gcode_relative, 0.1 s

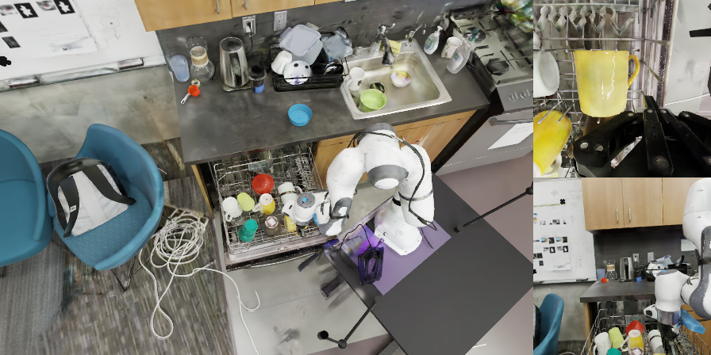R 238 337 -126, 0 0 -100, -91 40 0, 0. Camera -90 767 1436, 36 -27 -89, -60 -80 0

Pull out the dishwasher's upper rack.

G91 G1 X0.1 Y0.0 Z-0.5 A0.0 B0.0 C0.0 S0.3
